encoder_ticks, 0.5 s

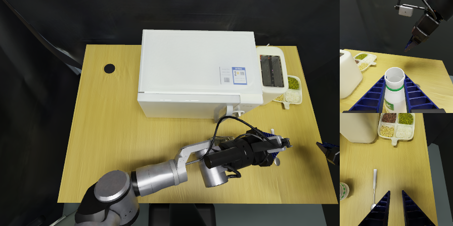R joints -78 -110 115 -106 -77 8 -61, 352 -507 151, 58 -1 -82, -2 -100 0, 25. L joints -58 10 -67 -76 51 8 95, 353 -308 202, 23 -95 -21, -97 -23 0, 34. Camera 296 70 750, 28 0 -96, 0 -100 0
1161,800,3358,839,1167,2142,1357,25,1390,2162,1284,1186,2631,2143,3130,34

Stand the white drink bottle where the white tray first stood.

1161,800,3358,839,1167,2142,1357,25,1363,2158,1224,1235,2580,2077,3041,30
